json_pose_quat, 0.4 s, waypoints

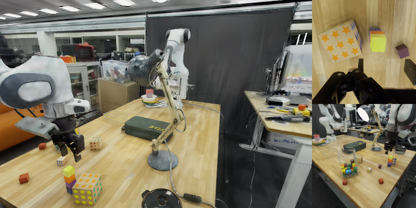R 420 5 137, 4 -1 -100, -8 100 -1, 65. Camera 155 -488 490, 83 46 -30, 49 -87 2
{"arm": {"position": [0.420, 0.005, 0.137], "rotation": [0.020, -0.039, 0.999, -0.003], "gripper": 0.065}}

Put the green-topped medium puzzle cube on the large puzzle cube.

{"arm": {"position": [0.560, 0.097, 0.101], "rotation": [0.143, -0.240, 0.960, 0.035], "gripper": 0.088}}
